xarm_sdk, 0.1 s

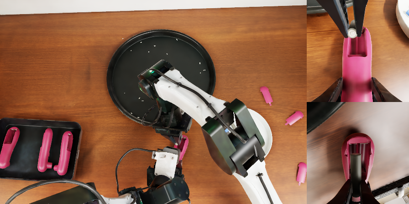R 254 -6 55, -45 -18 -87, -23 -92 31, 9. L 191 2 34, 69 -35 -63, -27 -94 22, 31. Camera 29 37 925, 37 3 -93, 0 -100 -3
right.set_servo_cartesian([254.2, -5.5, 54.8, 160.5, 22.3, -21.5])
right.set_gripper_position(82)
left.set_servo_cartesian([191.3, 2.1, 33.6, 160.5, -48.2, -1.4])
left.set_gripper_position(275)

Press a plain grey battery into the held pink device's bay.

right.set_servo_cartesian([254.8, -3.9, 54.6, 160.7, 22.4, -21.6])
right.set_gripper_position(0)
left.set_servo_cartesian([191.3, 2.1, 33.7, 160.6, -48.3, -1.4])
left.set_gripper_position(162)
